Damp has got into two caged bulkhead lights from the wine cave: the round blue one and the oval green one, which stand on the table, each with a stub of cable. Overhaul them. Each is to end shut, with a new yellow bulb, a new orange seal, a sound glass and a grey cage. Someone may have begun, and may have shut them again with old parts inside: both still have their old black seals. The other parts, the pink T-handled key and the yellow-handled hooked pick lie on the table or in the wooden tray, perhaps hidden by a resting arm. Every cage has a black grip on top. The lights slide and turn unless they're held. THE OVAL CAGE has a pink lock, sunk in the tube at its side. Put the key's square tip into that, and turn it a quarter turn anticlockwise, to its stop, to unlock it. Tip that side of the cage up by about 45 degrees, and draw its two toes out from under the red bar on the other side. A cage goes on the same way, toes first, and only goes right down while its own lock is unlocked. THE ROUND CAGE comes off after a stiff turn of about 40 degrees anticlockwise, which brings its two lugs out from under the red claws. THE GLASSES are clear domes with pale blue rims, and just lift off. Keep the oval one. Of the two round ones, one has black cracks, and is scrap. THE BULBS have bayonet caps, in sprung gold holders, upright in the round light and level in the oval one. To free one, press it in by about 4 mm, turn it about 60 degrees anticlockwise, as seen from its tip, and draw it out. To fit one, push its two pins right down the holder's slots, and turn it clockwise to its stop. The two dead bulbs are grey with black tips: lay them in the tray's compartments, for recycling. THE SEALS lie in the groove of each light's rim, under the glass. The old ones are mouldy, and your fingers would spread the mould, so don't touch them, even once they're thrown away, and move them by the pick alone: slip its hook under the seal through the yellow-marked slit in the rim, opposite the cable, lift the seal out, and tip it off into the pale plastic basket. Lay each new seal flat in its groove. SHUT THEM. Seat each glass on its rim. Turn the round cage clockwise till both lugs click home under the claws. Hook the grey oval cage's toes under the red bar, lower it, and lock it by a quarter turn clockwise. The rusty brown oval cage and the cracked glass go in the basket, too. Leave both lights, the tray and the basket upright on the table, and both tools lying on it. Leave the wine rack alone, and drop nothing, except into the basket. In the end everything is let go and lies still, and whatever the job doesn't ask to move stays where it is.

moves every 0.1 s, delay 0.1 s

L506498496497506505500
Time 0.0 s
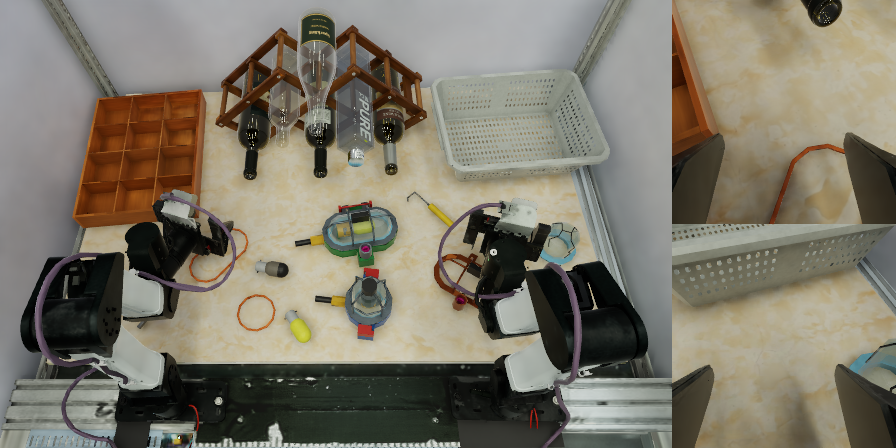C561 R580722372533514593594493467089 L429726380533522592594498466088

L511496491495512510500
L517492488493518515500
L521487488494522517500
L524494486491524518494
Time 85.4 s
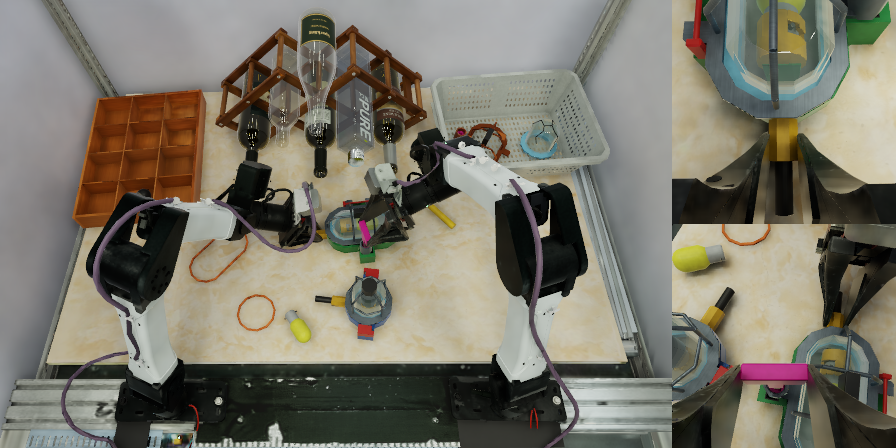C561 R507713361411537473470498595045 L487738373587548510511500401020

R500499498 L499506498
R500499498 L499507497
L499506497
L499506498
L498506497
L498507498
L499506498
L499506497
L499507497
L499506498
L499506497
R501500499499508501490 L499506497
R503501499498515502490 L499507497
R503501499499514502490 L499507497
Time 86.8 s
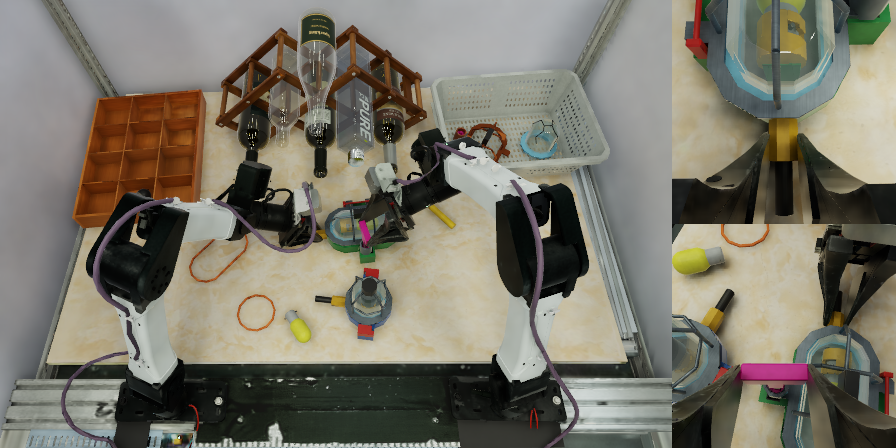C561 R507713360410536475473499596045 L487738373587548510511500401020

R502501504500510500490 L499506498
R500494506498506499490 L497507498
R499488504499503499490 L497507499
R500482503 L497507499
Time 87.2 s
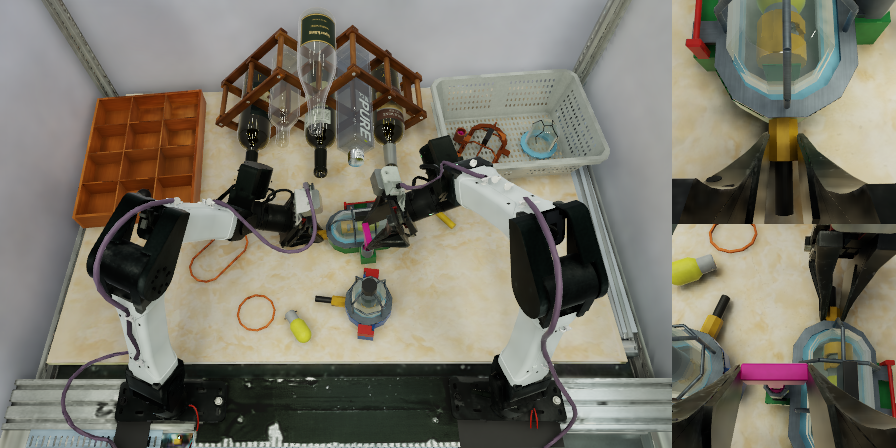C561 R508713360408535483483501598045 L487738373587548509511500401020

R500475503 L497506499
R500476502 L497506499
R499477501504500502490 L497506499
R498480501504500503490 L497507499
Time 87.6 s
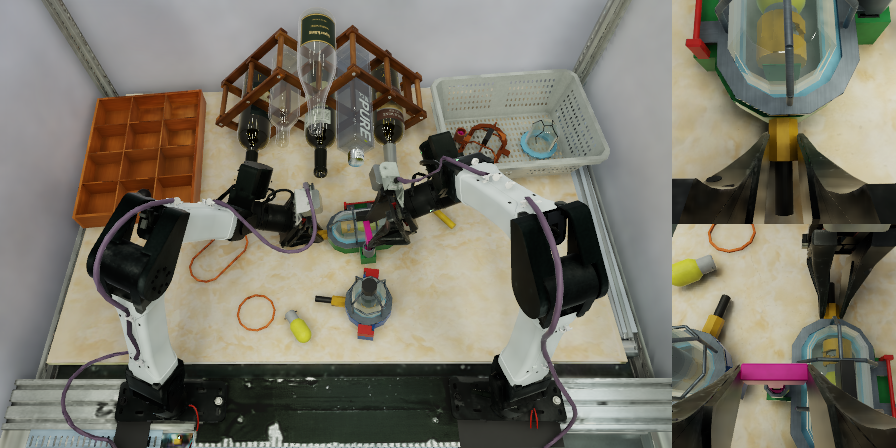C561 R508712361409537484484504599045 L487738373587548509511500401020

R498482501504499503490 L497506499
R498483501504499503490 L497506499
R498483501504499503490 L497506499
R497485502505499503490 L497506499
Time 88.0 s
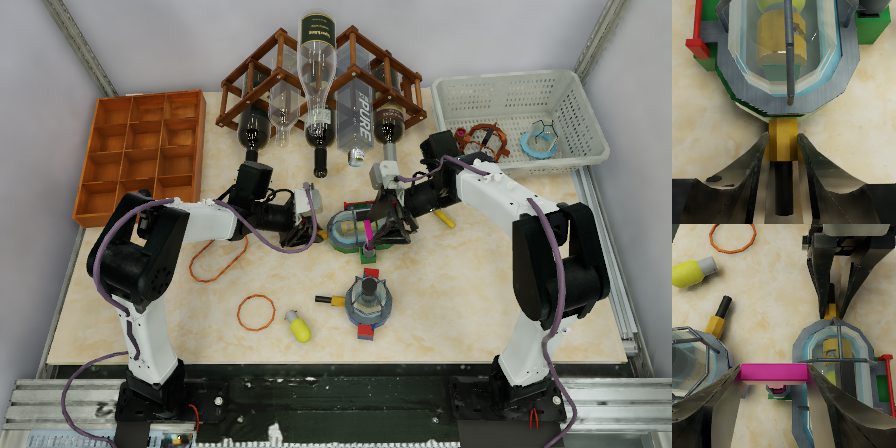C561 R508711360409538484484505599045 L487738373587548509511500401020

R497487504505499503490 L497507499
R497491505505499503490 L497506499
R497495505504499503490 L497506499
R498497503503499502490 L497506499
